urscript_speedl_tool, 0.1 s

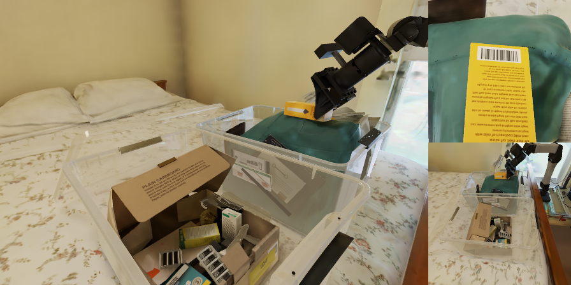R 316 198 639, -44 72 53, 76 -2 66, 67. Camera 445, -1 41 91, 100 1 0

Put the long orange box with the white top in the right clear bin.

speedl(in_tool([0.050, 0.010, -0.146, -0.04, 0.14, -0.02]), a=5)
rq_move(26)
